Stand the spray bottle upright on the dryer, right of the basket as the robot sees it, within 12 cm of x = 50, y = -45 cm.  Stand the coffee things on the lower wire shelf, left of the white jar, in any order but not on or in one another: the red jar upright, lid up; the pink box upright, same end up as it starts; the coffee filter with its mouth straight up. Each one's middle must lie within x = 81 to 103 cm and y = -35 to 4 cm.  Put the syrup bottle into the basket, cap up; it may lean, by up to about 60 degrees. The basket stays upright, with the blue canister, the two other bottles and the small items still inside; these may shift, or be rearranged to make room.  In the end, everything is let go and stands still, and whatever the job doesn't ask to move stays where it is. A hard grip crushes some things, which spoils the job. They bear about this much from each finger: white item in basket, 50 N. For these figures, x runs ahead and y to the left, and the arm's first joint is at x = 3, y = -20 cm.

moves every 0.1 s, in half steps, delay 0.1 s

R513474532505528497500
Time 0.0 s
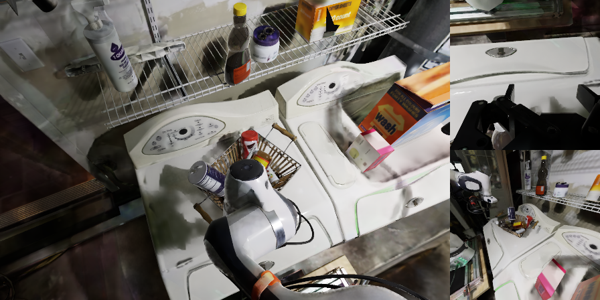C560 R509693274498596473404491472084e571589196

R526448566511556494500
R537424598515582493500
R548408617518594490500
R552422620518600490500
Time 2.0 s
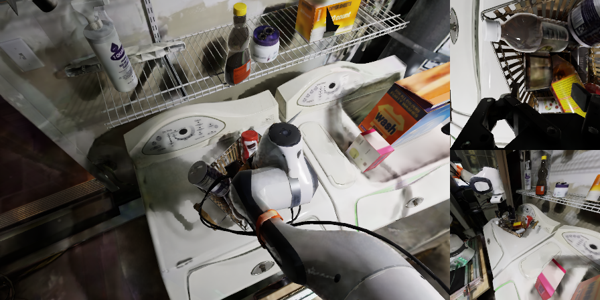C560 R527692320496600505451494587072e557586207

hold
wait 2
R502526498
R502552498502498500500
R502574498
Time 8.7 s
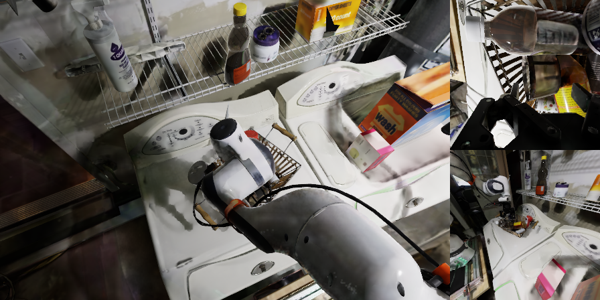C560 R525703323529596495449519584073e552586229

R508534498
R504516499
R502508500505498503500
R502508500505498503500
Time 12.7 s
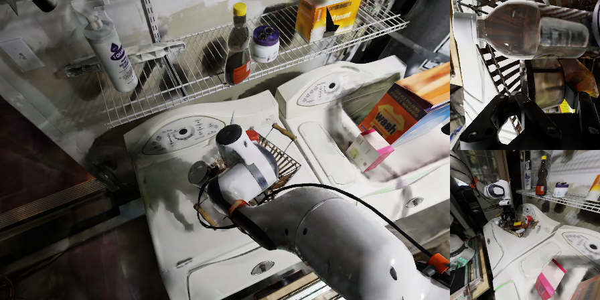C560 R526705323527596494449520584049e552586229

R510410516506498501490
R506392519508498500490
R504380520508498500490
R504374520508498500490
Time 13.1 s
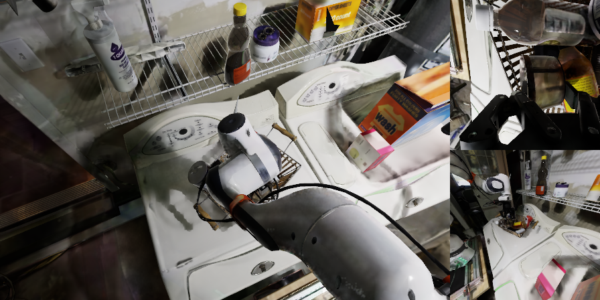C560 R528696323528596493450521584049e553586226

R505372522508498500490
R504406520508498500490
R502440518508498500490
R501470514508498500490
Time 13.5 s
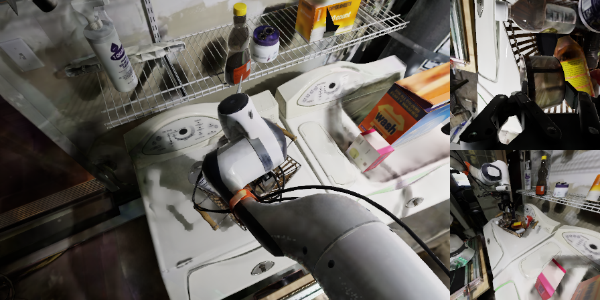C560 R528680324528596494449520584049e553585221

R501486512506498501490
R501488512506498501490
R501488512506498501490
R501490512506498501490
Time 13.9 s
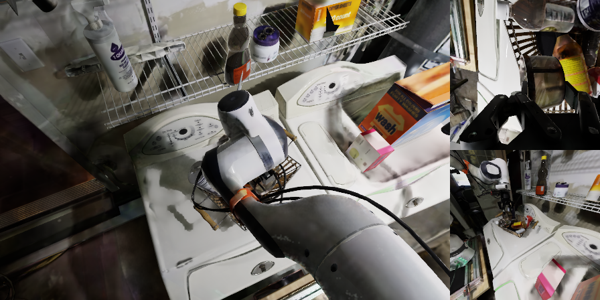C560 R528679325528596494449520584049e553585220

R502492510506498501490
R502496508
R503500503
R502504502
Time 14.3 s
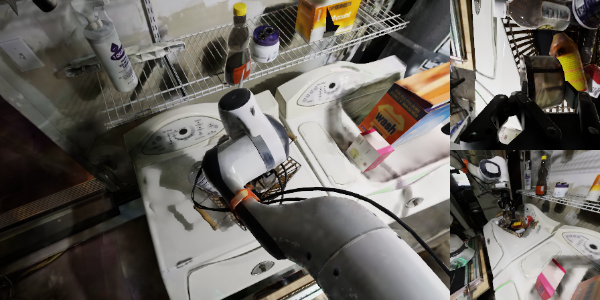C560 R528677326527596497448517584049e553585219

R504504499
R504506499
R504506499
R504504499
R504502499
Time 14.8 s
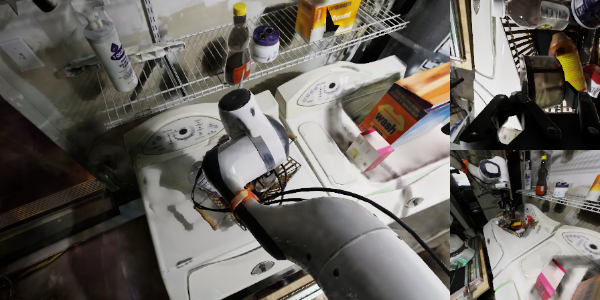C560 R528678326527596497448517584049e553585219

hold
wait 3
R464478512499480488490
R429458523501458477490
R391438534502442469490
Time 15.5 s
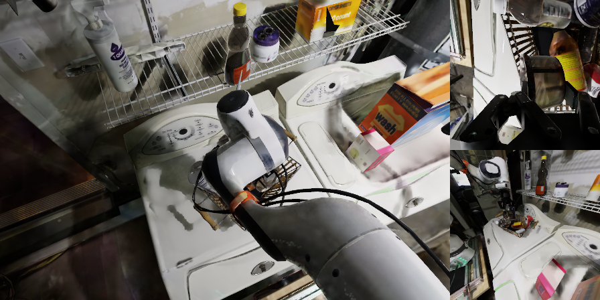C560 R528677327530595500445518581049e553585220

R369430536498434464490
R364430542496434462490
R367432549494434462490
R371436554492434463490
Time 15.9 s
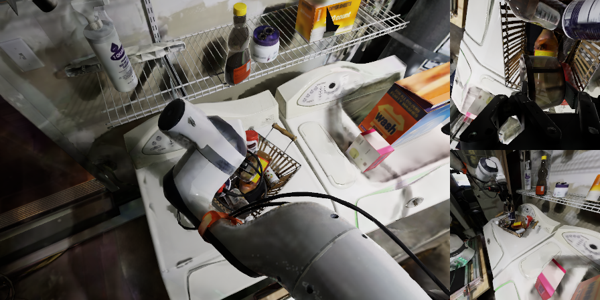C560 R508665331547586520422529556049e549586225

R371436556492436461490
R369438555492436461490
R366438553492436461490
R366438551492436463490
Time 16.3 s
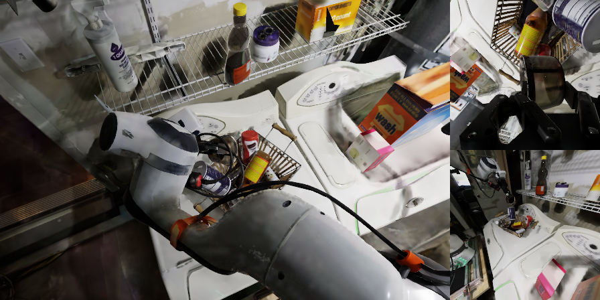C560 R490654338554575539416547526049e545588234

R367438549492436463490
R362436552492432461490
R356432555493428457490
R360436563493428457490
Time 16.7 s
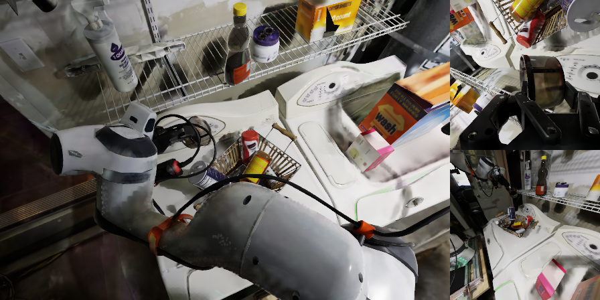C560 R471643345550563560424565494049e539591242

R367444567493428457490
R386458578493430459490
R400468585494432462490
R426482592495438466490
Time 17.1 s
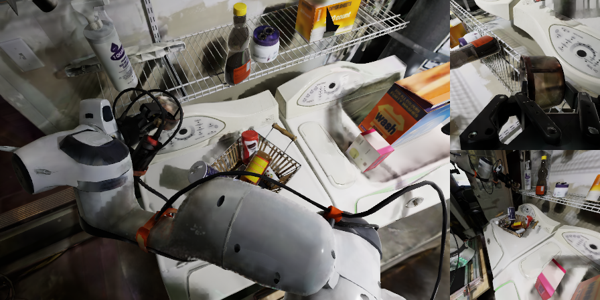C560 R453634353537553576449580469049e535594247

R443490596495442468490
R469504611497442468490
R486514626497442468490
R499522627498448472490
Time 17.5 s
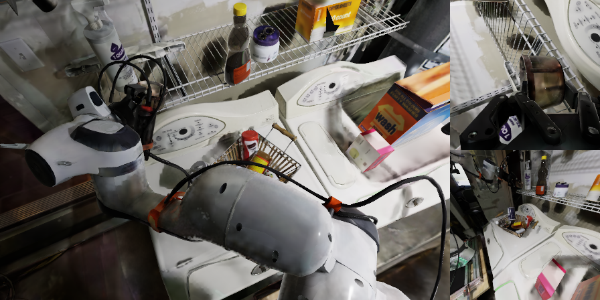C560 R446632367520549585475587456049e536595251

R506528623498454474490
R504528614498468482490
R500526606497478488490
R493522593497488497490
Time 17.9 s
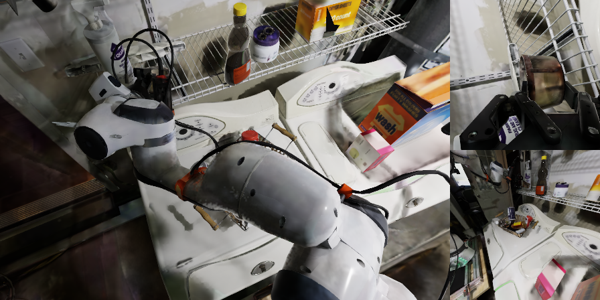C560 R449635384508547588496588453049e538597257

R490518586498494500490
R488522568
R487526554
R488528537
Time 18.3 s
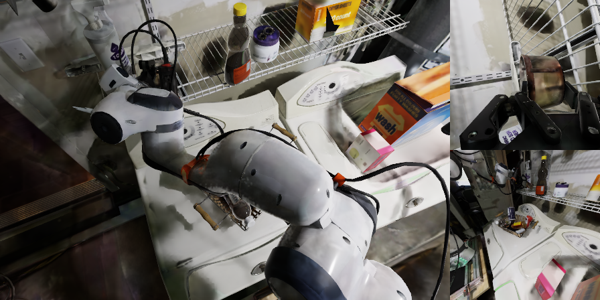C560 R450638393507547588499588453049e538601262

R487528527
R488524521
R490522519
R491520516499502506490
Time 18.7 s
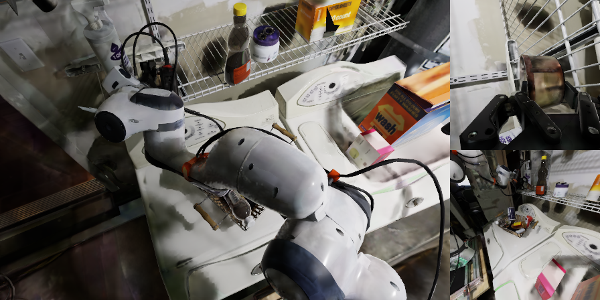C560 R449641394506548588500588452049e537602264

R493520516501502506490
R493516516501504506490
R495514515500504508490
R495510513500504508490
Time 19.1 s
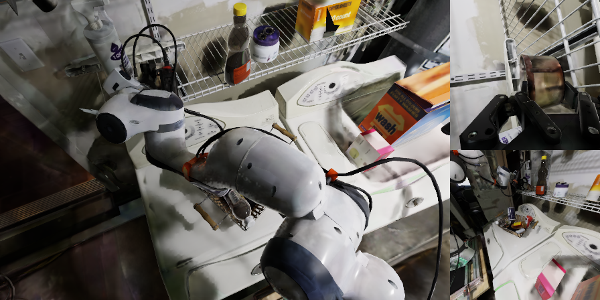C560 R449642394506547588501588452049e537603265

R495508513500504508490
R495508513500504508490
R495508513500504508490
R495508513500504508490
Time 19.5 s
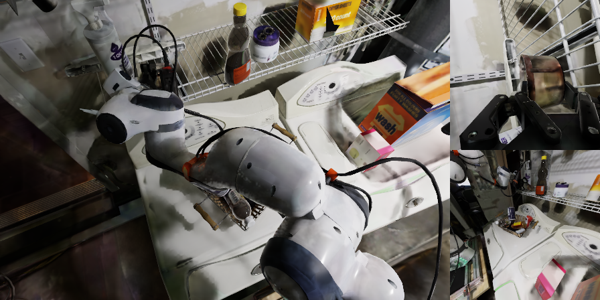C560 R449642395506547588500588453049e537603265

R494508511499502506490
R495508507
R497508503
R498508500
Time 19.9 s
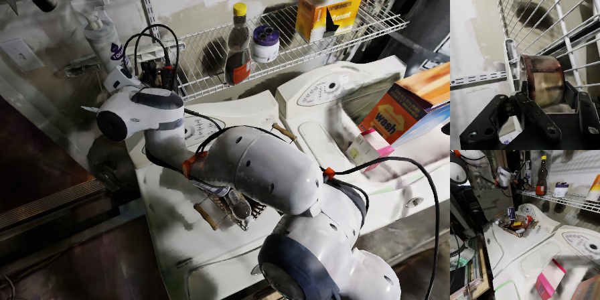C560 R448642396506547588497588453049e537604266

R500508498
R500508498
R500508498
R502508498
R502502498500500498514
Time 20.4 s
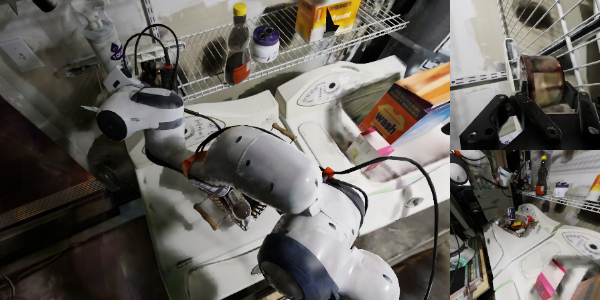C560 R448642396506547588496588453049e536604266

R502496500500500498512
R502496500500500498512
R502492500500500500507
R504484499
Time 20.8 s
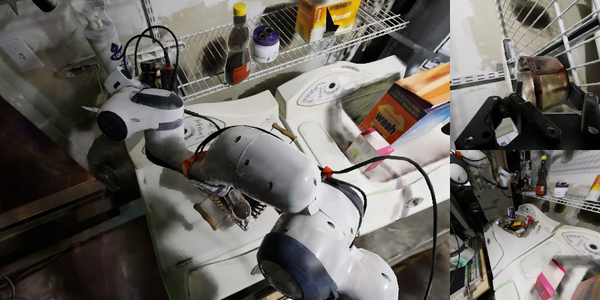C560 R448644396506548588497588452061e536604266

R504484499
R504484499
R504484499
R504484499
R504484499
R503486497
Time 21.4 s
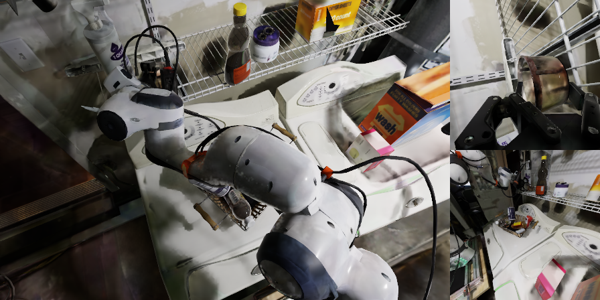C560 R448643397505548588496588452061e536604266

R503490497
R503494495
R503498495
R503500495
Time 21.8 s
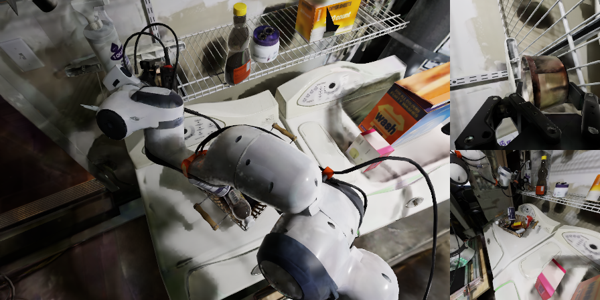C560 R448642397505547588496588453061e536604266

R503502495
R503502497
R503504497
R503504497
R503502497
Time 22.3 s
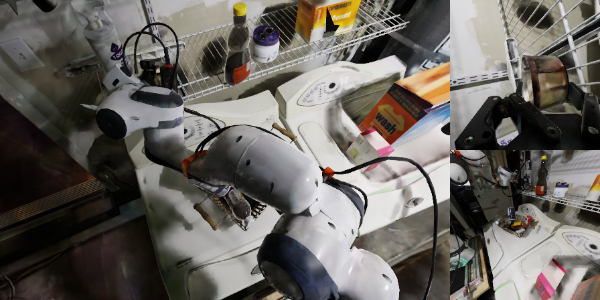C560 R448642397505547588496588453061e536604266

R503502497
hold
hold
hold
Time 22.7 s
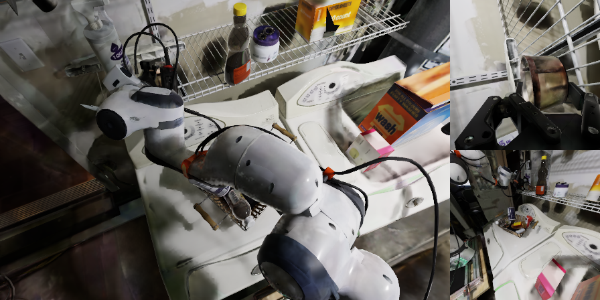C560 R448642396506547588497588453061e536604266

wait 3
R499500488
R499500476
R498500464
R496498454
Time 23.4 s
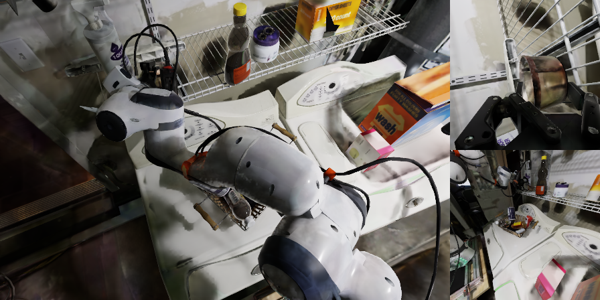C560 R448642395506548588497588452061e537603265

R496488444
R494480436
R494468415501504504505
R493458399501504504505
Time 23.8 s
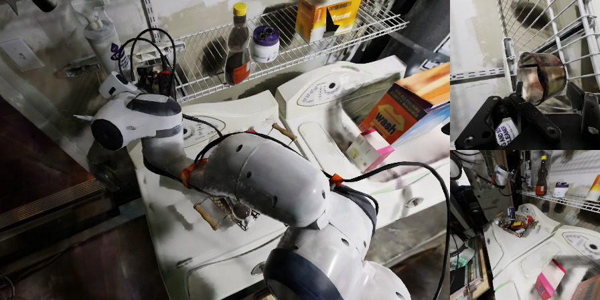C560 R447640387505548588499588452062e538599258

R494456378501504504522
R496456366502506502517
R548500400494520518515
R597542436483532534506
